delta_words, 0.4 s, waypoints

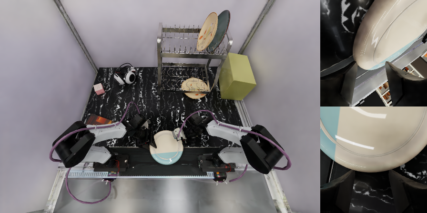R 128 834 238, -61 77 -20, -29 2 96, 59. L -63 823 203, 58 80 -14, 82 -57 8, 50. Camera 853, -1 86 51, 100 1 0

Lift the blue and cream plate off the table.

R open 1 L left 2 down 6 away 1 tipnear 1 ccw 1 tipleft 2 open 1
